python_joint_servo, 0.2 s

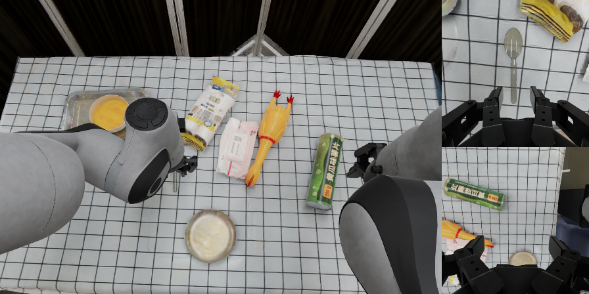R joints 0 -40 1 -153 1 112 46, 332 -240 317, -1 1 -100, -100 0 1, 85. L joints 3 15 -18 -143 11 157 -75, 447 116 58, 0 -1 -100, 9 -100 1, 38. Camera 217 -5 835, 37 0 -93, 3 -100 1
right.servo_j([0.000, -0.693, 0.015, -2.664, 0.019, 1.961, 0.794])
right.gripper.move(0.085)
left.servo_j([0.058, 0.260, -0.315, -2.502, 0.191, 2.740, -1.302])
left.gripper.move(0.038)

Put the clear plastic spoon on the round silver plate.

left.servo_j([0.047, 0.286, -0.297, -2.500, 0.216, 2.763, -1.318])
